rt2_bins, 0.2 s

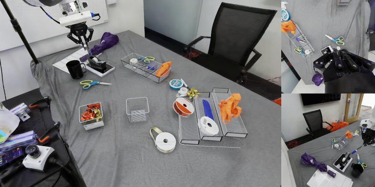R 481 113 241, 7 -5 -100, -95 29 -8, 14. Camera 261 -711 615, 41 62 -67, 81 -59 -5

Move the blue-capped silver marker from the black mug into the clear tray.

0 147 118 125 132 123 134 255
